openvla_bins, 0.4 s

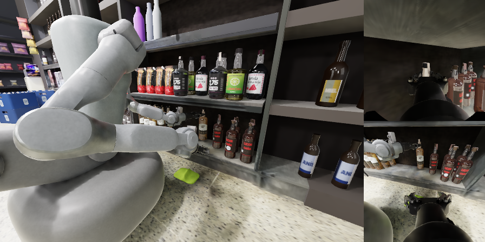R 89 174 771, 27 35 90, 95 6 -31, 97. L 185 -60 1141, 90 -14 41, 44 26 -86, 28. Camera 517, 0 -96 -29

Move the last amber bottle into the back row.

128 128 128 128 128 128 255 114 127 132 128 126 129 0
